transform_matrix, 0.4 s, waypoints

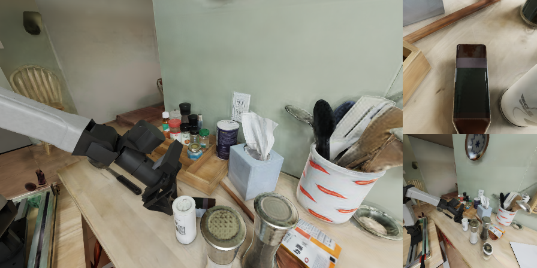R 368 -195 22, 48 -49 -72, -71 -70 1, 49. Camera 233 -485 414, 57 67 -48, 76 -65 -1
matrix: 0.512 -0.710 0.483 0.368 -0.511 -0.704 -0.493 -0.195 0.690 0.006 -0.723 0.022; gripper: 0.049

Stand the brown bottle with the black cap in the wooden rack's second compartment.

matrix: 0.515 -0.707 0.484 0.368 -0.509 -0.707 -0.491 -0.195 0.690 0.007 -0.724 0.022; gripper: 0.048
